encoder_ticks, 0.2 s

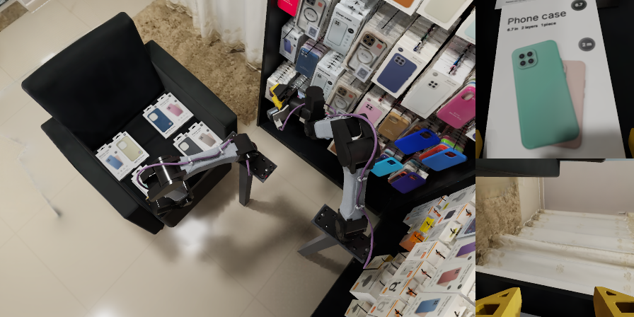R joints 55 125 60 45 -33 -102, 227 277 375, -1 96 -28, -1 28 96, 45. L joints 157 164 58 43 41 63, -285 448 68, -6 74 -67, 99 -4 -14, 92. Camera -346 -40 1473, 26 22 -94, 65 -76 0
2674,3467,2731,2555,1667,889,45,3835,3917,2712,2539,2514,2763,92

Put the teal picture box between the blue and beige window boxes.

2674,3467,2731,2555,1667,889,45,3836,3914,2720,2533,2516,2765,93
